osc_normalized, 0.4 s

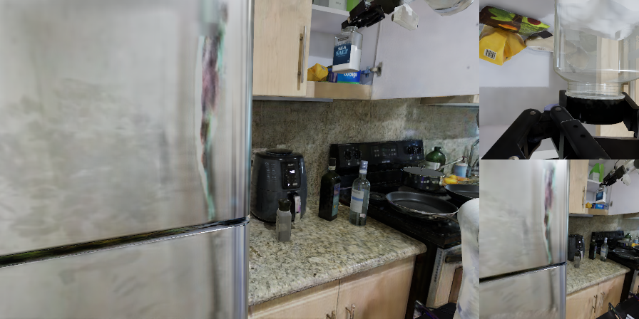R 517 -46 824, 90 25 -35, -26 97 1, 54. Camera -182 647 525, 91 -36 -20, -37 -93 1

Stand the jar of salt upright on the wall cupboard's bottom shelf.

[0.289, -0.056, 0.047, 0.000, -0.004, -0.061, 0.69]
